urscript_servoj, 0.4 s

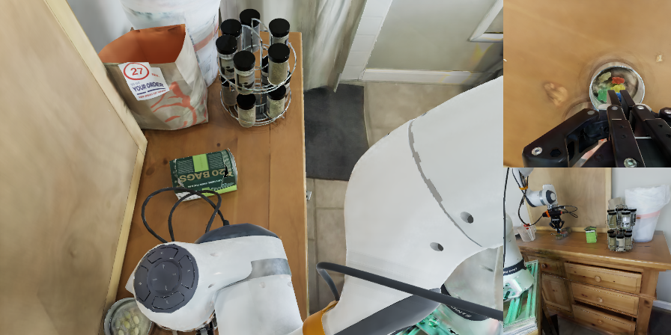R joints 26 7 30 -137 -8 142 -6, 282 415 62, 1 0 -100, -93 37 -1, 7. Camera 163 399 794, 35 -30 -89, -65 -76 0
servoj([0.4594, 0.1144, 0.5149, -2.3863, -0.1332, 2.4824, -0.1019])
rq_move(234)

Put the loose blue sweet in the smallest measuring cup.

servoj([0.4687, 0.1901, 0.4969, -2.3935, -0.1841, 2.5478, -0.0683])
rq_move(199)
